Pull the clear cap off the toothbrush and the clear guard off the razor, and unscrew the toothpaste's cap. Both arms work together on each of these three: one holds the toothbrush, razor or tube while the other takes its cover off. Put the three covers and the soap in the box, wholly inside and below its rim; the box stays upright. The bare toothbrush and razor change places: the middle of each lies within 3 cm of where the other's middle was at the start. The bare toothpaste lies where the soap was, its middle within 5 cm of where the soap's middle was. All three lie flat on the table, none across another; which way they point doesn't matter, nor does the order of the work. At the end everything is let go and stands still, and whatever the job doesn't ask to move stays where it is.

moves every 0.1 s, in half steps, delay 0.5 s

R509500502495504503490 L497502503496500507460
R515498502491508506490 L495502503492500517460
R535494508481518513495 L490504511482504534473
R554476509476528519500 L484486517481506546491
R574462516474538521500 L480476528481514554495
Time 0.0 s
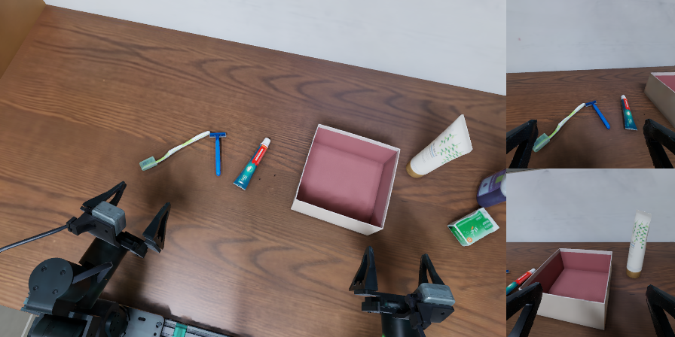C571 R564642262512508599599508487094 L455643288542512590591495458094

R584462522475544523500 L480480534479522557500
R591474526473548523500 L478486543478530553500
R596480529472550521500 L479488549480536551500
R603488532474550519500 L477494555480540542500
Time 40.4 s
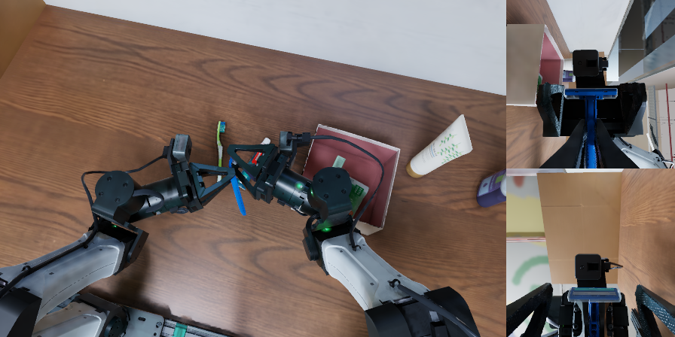C571 R492639303412503547501600496075 L496639295595502532501400503009

R500502498498498500491
R500502498498498500491
R500502498500498500491
R500500498500500500491
R502500500500500500491
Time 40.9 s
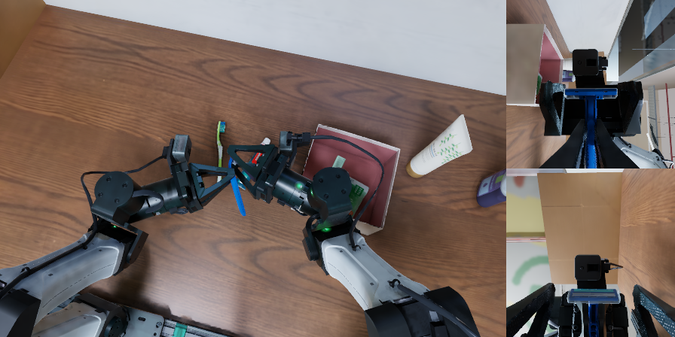C571 R492639303412503547501600496069 L496639295595501532501400503009

R502500500500500500491
R502500500500500500491
R502500500500500500491
R502500500500500500491
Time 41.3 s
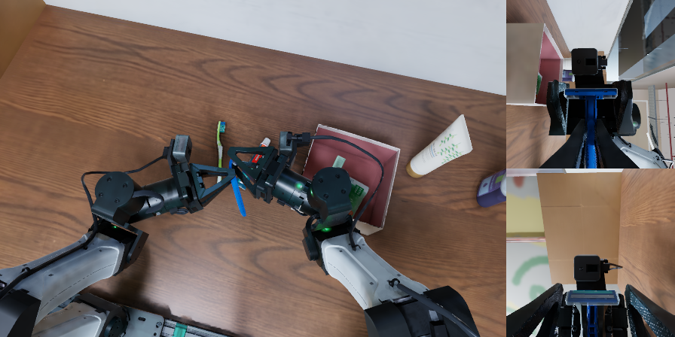C571 R492639303412503547501600496055 L496639295595501532501400503009

R502500500500500500491
R500500498500500500495
R500500498500500500495
R503500497500500500495 L497500503
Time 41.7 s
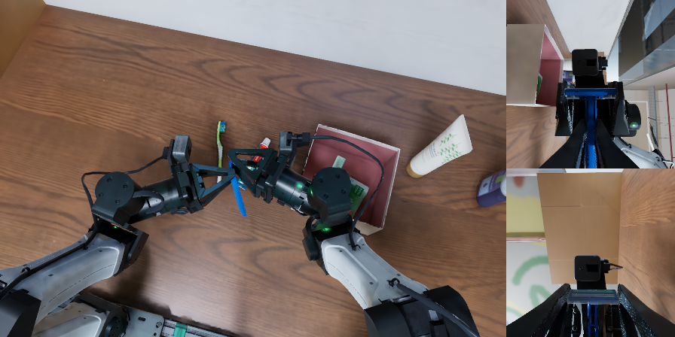C571 R492639303412503547501600496043 L496639295595502533501400503009

R507500496500500500506 L495500503
R514500490 L485500508
R519500485 L482500511
R529500478 L471500518
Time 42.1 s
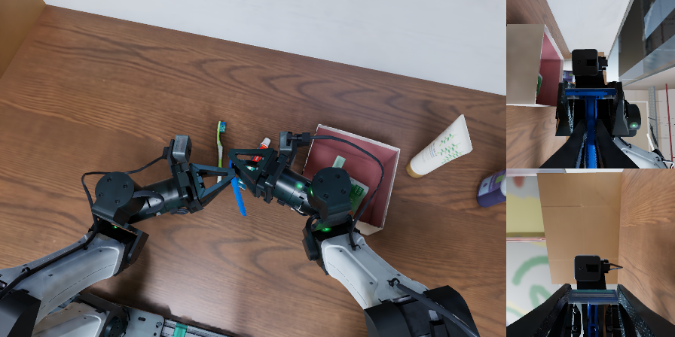C571 R492639303412503547501600496042 L496639295595502533501400503009

R541500475 L463500524
R537498476 L469500522
R527490477 L479500514
R516484481 L489498507502506500500
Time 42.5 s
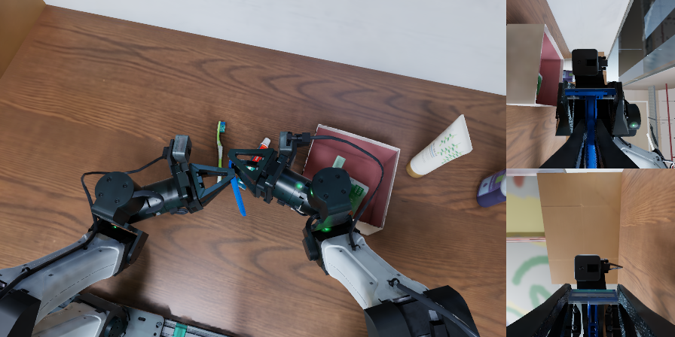C571 R492639303412503547501600496042 L496639295595502532501400503009

R509486485 L495496505502506500500
R507488488 L499496504
R505488488 L500496506
R505488488 L498496509
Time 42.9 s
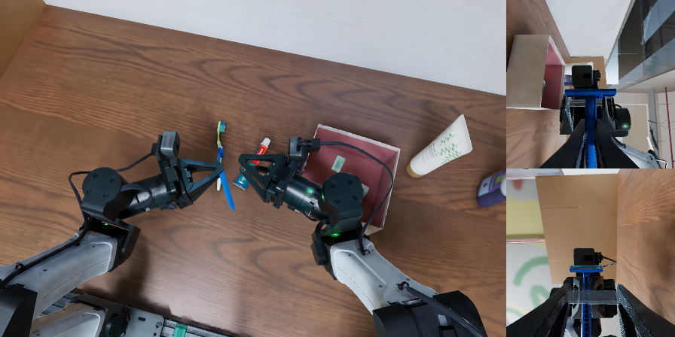C571 R497641301412504547501600494042 L490639298594502535501400503009

R508488490 L498496509
R506488492 L500494508
R503494497 L501494506
L501496504
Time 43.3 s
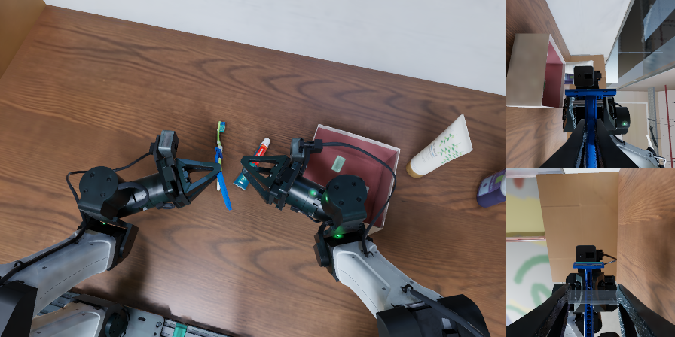C571 R498640300412504547501600494042 L489639298594502533501400503009

hold
hold
hold
hold
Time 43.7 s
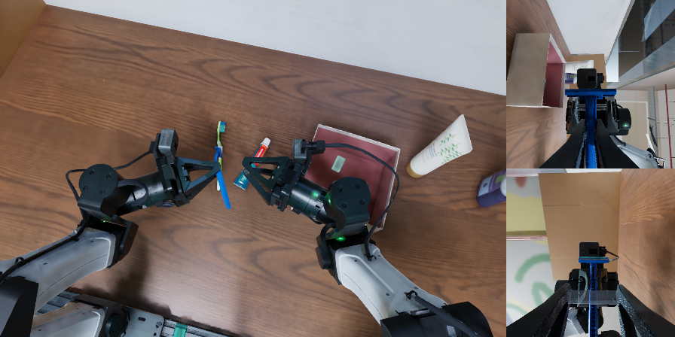C571 R499639299412503547501600495042 L489639298595502532501400503009

hold
R515502500501502498500 L489500513
R529504501505504495500 L477502524500496502500
R552512526514516476500 L468512562501486510500
R567522551525524461500 L468522586503480518500
R578526586543530433500 L474538616506470533500
R585520615558532411500 L478550632510462549500
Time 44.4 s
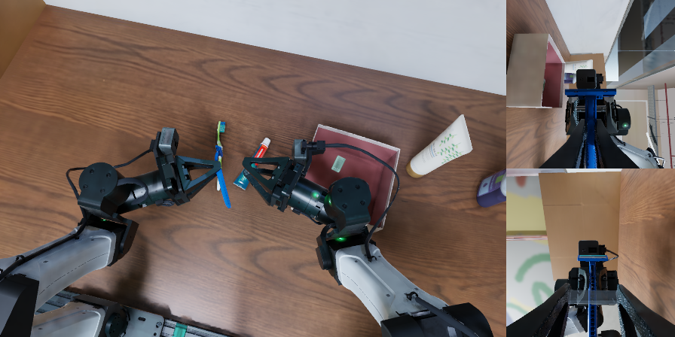C571 R499639299412503547501600495042 L489639299595501532501400502009

R594512618565524392500 L472562635517462568500
R604516610564516380500 L466570633521464581500
R613526587554502371500 L456576610520476594500
R617532571545492367500 L451580591516486601500
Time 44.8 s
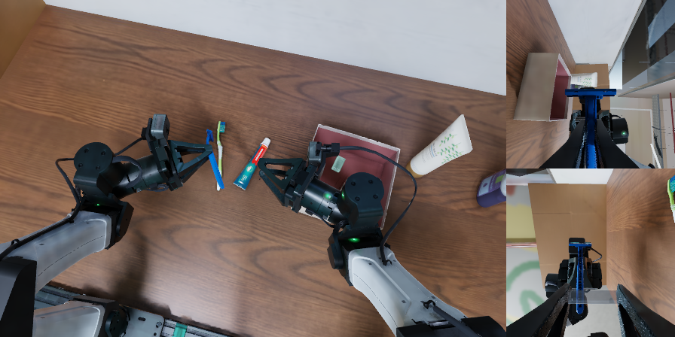C571 R507645301416514552512599493042 L485641310592508538506400506009

R620532550532476366500 L444572564511500607500
R622534533519466365500 L438566547507510610500
R617532515509454374500 L430554524501524609500
R613530504501448382500 L426546511497532608500
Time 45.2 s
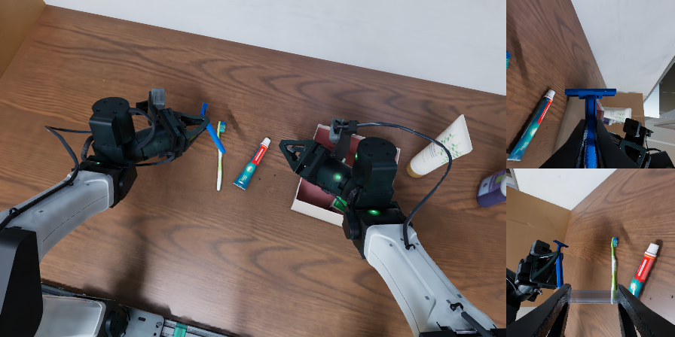C571 R521651314435540564557582506042 L480653330576537553536408513009

R589548500491452409500 L427542496488540600500
R566566502485460432500 L431542487482542591500
R542594502479472458500 L444566481477536570500
R525610502475484475500 L455590478473530554500
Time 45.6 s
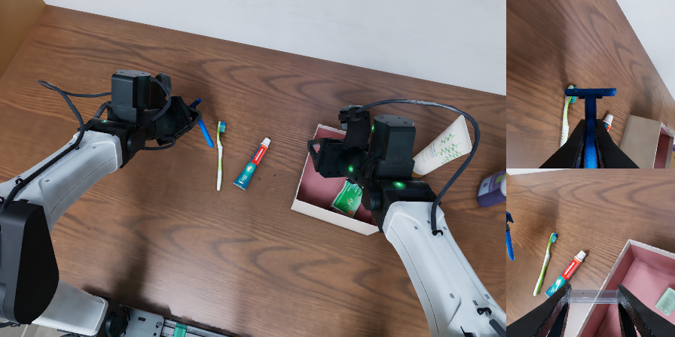C571 R538656317461569561592534521042 L472665339548572549577438516009

R516612496474492488500 L470596472472518536500
R511608493473496492500 L482590470475512525500
R509582496478498495500 L490556478483506515500
R508564498483498496500 L496534483488504511500
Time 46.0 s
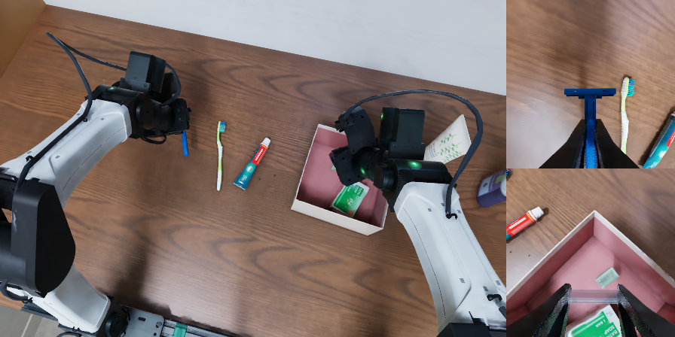C571 R550663314479584549591498541042 L462672337518592534598480504009

R507536504491498496500 L498518486494504508500
R507518511 L499510488496504507500
R507510513 L499510488496502507500
R507510513 L499510488496502507500
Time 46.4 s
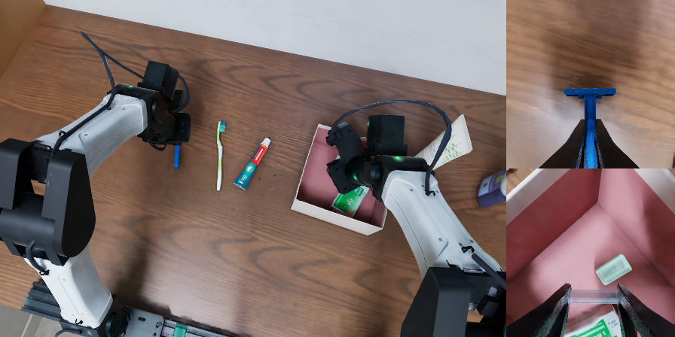C571 R552680312482592536589500546042 L457686334505598519600496496009

R507512511 L499510488496502507500
R506512507 L501512487496502507500
R502512501 L499510488495502505500
R500510498 L499510488495500503500
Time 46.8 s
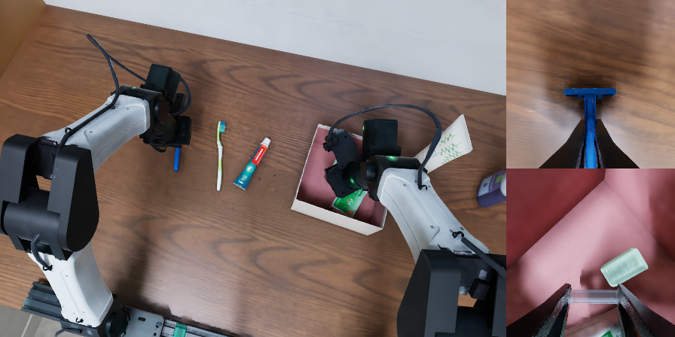C571 R552685310482593531588502547042 L457688334504598518600497495009

R499510496 L499510490
R499508496 L500510492
R499508496 L498510492
R499508496 L498508492
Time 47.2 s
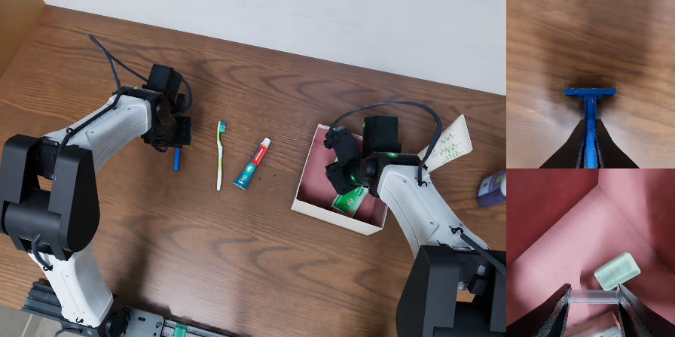C571 R553685312483593532588500547042 L457688334502598518600499495009

R499508496 L499506494
R499508496 L499506494
R499508496 L499504496
R499506496 L499504496
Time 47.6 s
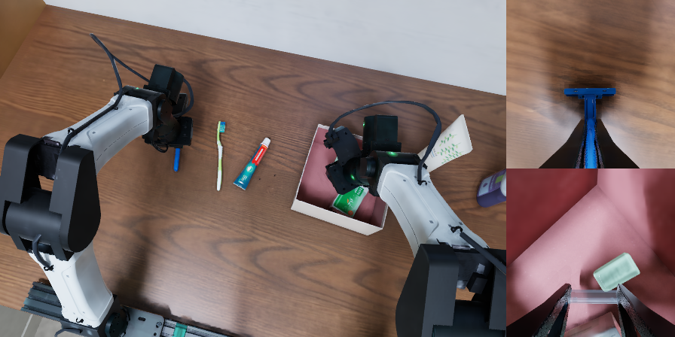C571 R553685312483593531588500547042 L457688333501598518600500494009

R499506496 L499504496
R499506496 L499504496
R499506496 L499504496
R499506496 L499504496
R499506496 L499504496
R499506496 L499504496
R499506496 L499504496
R499506496 L499504496
R499504496498500500516 L501502498498500500515
R499504496500500500516 L501500498500500500515
R499486502504500499509 L501482506506500499509
R500500500500500500500 L500500500500500500500
R500500500500500500500 L500500500
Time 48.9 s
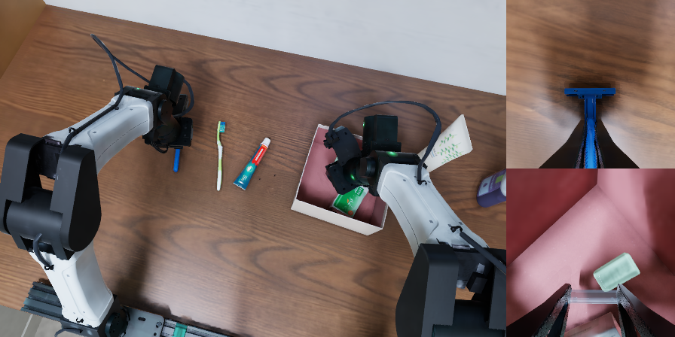C571 R553685312483593531588500547042 L457689333501599517600500494009

hold
R499492502
R499492502
R499492502
